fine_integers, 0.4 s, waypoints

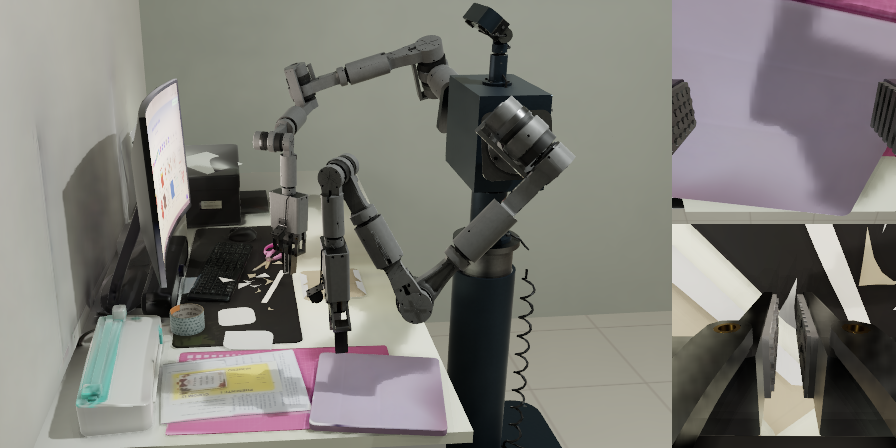R 435 -93 53, 1 1 -100, 72 -69 0, 9. L 367 435 123, -4 0 -100, 2 -100 0, 81. Camera 512 1774 851, -10 -93 -34, -99 10 0
43498,-9277,5333,-28851,-12278,-244,945,36664,43466,12295,31382,264,-651,8060

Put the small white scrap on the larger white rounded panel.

52003,4965,6949,-26757,-12857,-4476,1006,36663,43466,12295,31382,265,-651,8060
